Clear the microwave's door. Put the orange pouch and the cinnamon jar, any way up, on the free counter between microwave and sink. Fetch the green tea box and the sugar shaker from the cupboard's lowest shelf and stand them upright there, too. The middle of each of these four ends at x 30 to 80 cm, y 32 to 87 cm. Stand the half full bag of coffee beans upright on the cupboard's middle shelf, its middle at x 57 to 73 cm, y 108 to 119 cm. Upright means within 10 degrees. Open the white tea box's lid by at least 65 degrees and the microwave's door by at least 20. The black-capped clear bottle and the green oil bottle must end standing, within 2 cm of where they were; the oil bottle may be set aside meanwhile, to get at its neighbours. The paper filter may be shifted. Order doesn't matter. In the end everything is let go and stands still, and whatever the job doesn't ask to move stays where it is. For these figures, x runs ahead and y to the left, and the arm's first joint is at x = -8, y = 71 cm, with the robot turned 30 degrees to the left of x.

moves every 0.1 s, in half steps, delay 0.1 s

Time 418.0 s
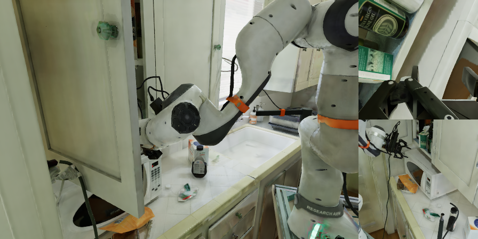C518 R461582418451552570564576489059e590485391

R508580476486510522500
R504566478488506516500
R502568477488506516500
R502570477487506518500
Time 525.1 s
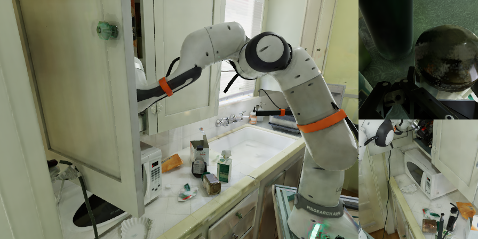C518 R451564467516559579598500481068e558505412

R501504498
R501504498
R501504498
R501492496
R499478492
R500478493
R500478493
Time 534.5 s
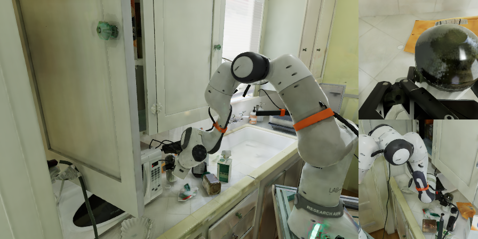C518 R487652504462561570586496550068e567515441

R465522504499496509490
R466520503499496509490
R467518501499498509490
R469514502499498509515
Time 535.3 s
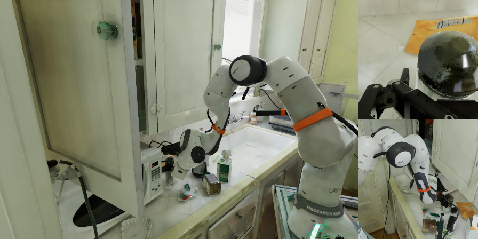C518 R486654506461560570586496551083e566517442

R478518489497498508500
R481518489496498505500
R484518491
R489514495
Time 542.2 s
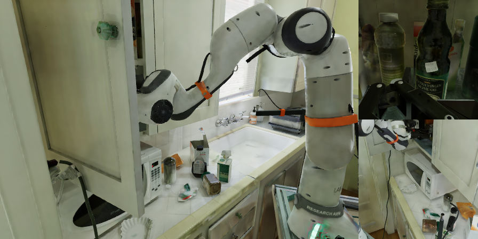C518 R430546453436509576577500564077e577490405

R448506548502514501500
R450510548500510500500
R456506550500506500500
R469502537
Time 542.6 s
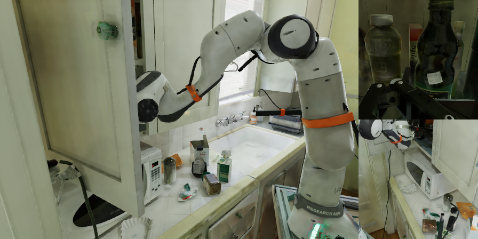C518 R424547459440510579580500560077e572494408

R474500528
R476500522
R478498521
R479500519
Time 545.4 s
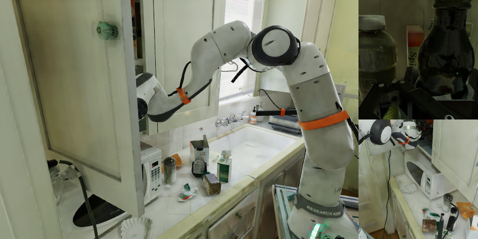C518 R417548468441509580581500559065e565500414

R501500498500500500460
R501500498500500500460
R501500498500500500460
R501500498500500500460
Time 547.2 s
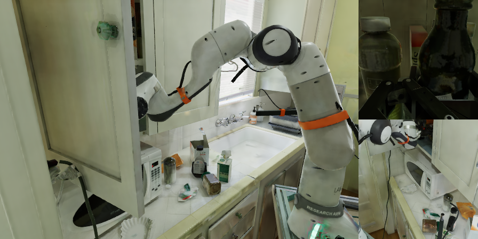C518 R417547466440510580580501560063e566499414

R510480500
R507490500
hold
R500506503
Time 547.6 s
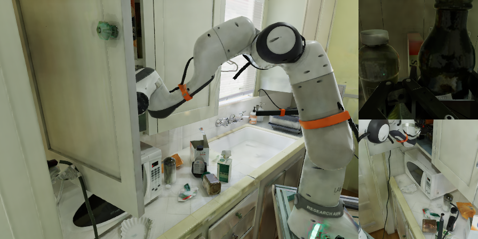C518 R418543466441509580581500559063e567498413

R498506503
R496504502
R496502502
R496500502
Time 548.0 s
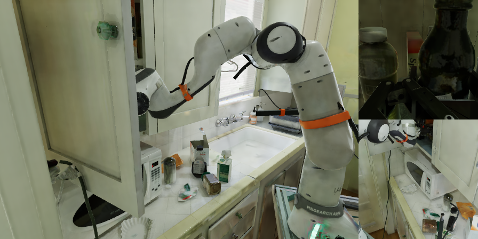C518 R419544466441509580581500559063e568497412

R496500502
R494500501
R494500501
R494500498
R520500490502496501490
R541500481503494500490
R558498475504492501490
R568492475503492502490
R561488480505494504490
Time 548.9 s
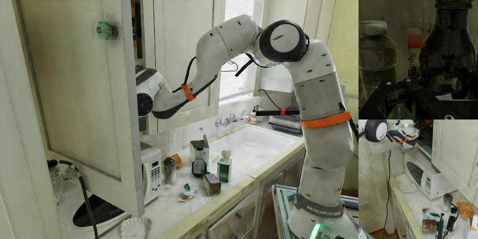C518 R422545464439511579579499561063e570495411

R556490481504494505490
R547494482504492505490
R540496482502492504490
R536496484502492504490
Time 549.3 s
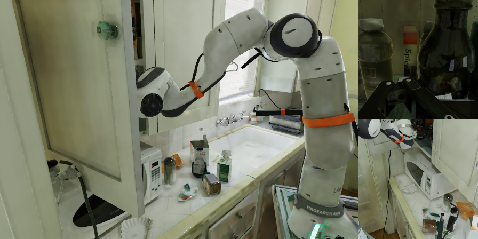C518 R428546461438511577578498563063e575492408

R534494487502494504490
R532494486502494504490
R531494488502494504490
R528492488503494507490
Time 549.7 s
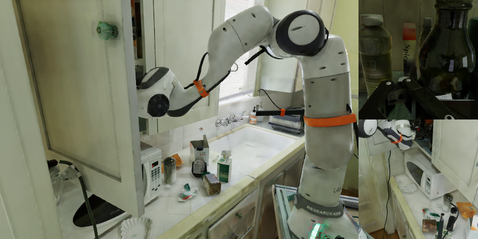C518 R430546460436511576577498564063e578490406

R523490492503496507490
R519490494504496505490
R515490496502496504490
R511488498502498504490
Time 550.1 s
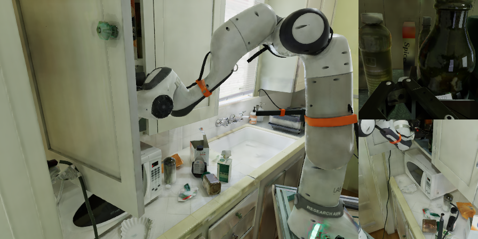C518 R432547459436511576576499565063e579489405

R511488498504498505490
R510488500504498505490
R508490499
R508492499
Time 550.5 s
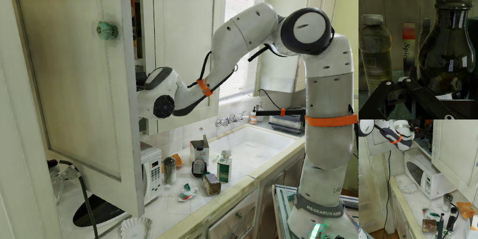C518 R433546459435510575576499566063e580489405

R504496498
hold
hold
hold
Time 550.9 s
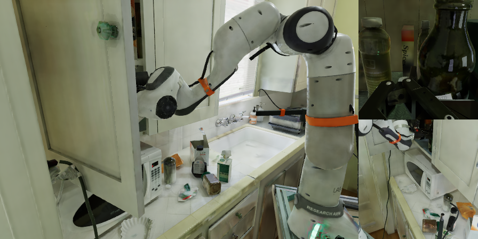C518 R434545459435509575575499566063e581488404

hold
R497506500
R497512500
R497518500
R497516500
R496514502
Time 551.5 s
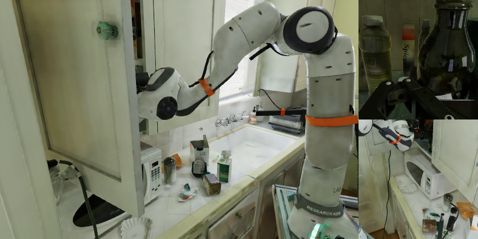C518 R434546458434509575575499566063e581488404

R495512504
R493510503499502502520
R493510503499502502520
R492508504500502500520
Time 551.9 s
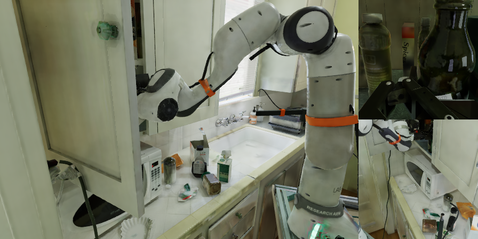C518 R434547458434509575575499566066e581488404

R493512503498500499514
R493522503497500498506
R493528503
R494528501
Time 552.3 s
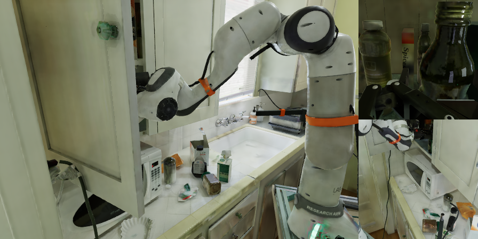C518 R434545458434507575575500566083e581488404

R494526501
R494520501
R496512502
R497502500
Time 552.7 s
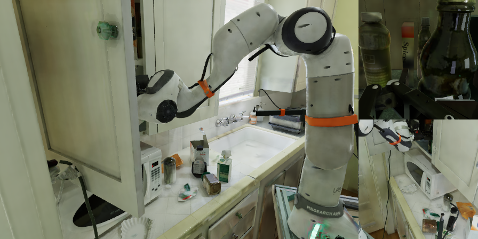C518 R434548459434509575575499566083e580489405

R497498500
R497496500
hold
hold
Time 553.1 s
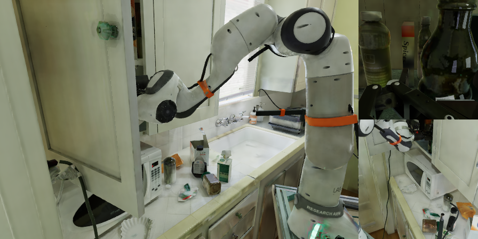C518 R433548459434509575575500566083e580489405

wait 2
R514498488
R526496474
R545494458
R566492444
R584490432
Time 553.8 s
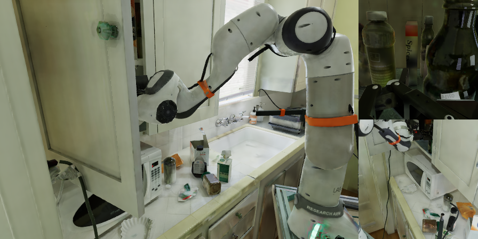C518 R434548455434509574575500567083e582488403

R595490423
R585490441
R576520466496504495500
R567550489491504489500
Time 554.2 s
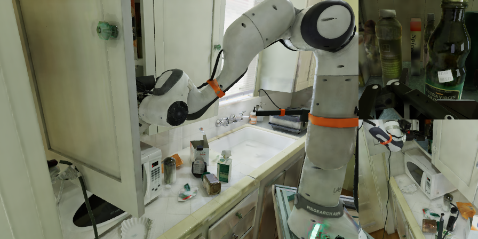C518 R441548446433511573574500568083e587486398

R556566501486504485500
R547580507482502484481
R543586512481500481481
R539588514481500481484
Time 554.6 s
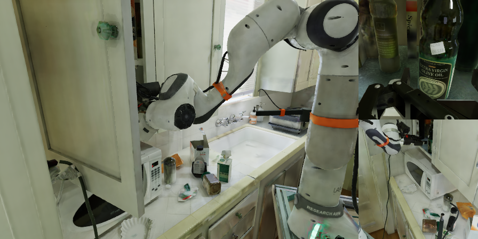C518 R447559444434521572574500567071e589485397

R539594511480500480460
R537598507480498480460
R535598503480498480463
R538598505481496479460
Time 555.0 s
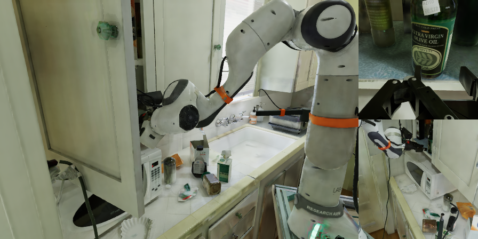C518 R450573445435534568573501569044e587486399

R540596507481498479460
R539590508481498479464
R531566508487498483474
R529556508489498485482
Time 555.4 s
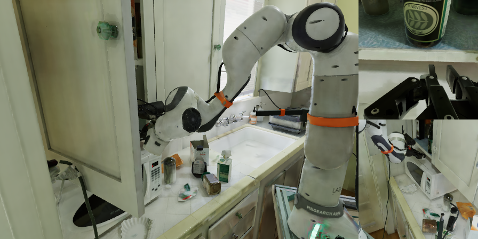C518 R454586445437546563572502570008e585487402

R527550510491498486491
R527546510493498485500
R526540512493498485500
R523534509494500488500
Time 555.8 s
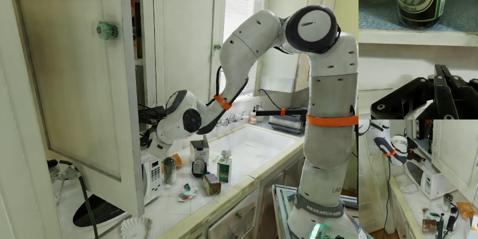C518 R456593446439551560571502570000e583488405

R521528508495500489500
R520526507497500490500
R518524506497498490500
R520524507495498489500
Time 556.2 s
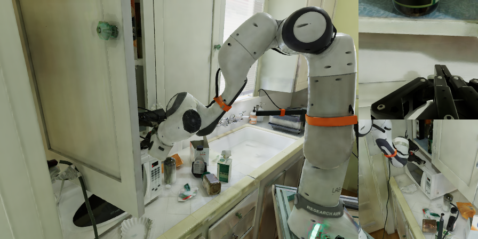C518 R457596447440554559571501570000e583488406

R519522509497498490500
R517514507497500493500
R514510505499500494500
R512506504
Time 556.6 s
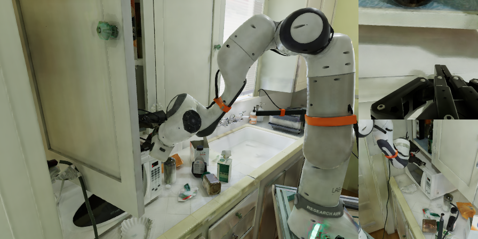C518 R458598448441556558571501571000e582489407

R510504503
R510502503
R510502503
R510502503
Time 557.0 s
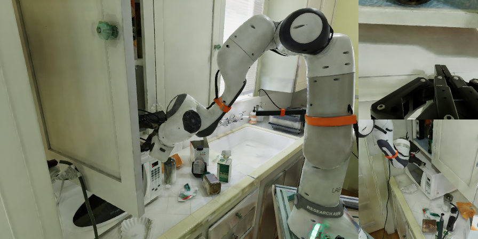C518 R458599448442557558571501571000e582489407

R509500501
R508498499
R507498497
R505496496
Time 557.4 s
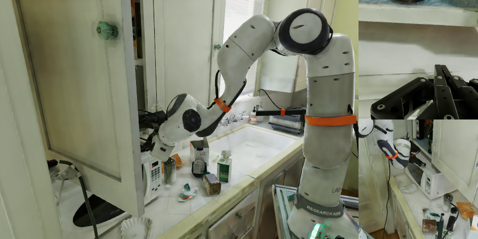C518 R459599448442558558571500571000e582489407

R504496498
R504494498
R503494500
R503496500
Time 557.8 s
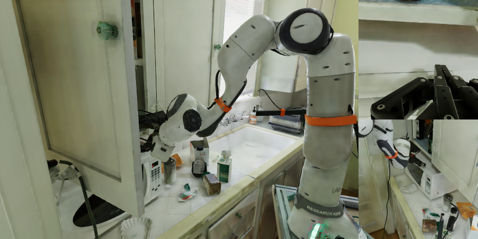C518 R459599448442558558571500571000e582488407

hold
hold
hold
hold
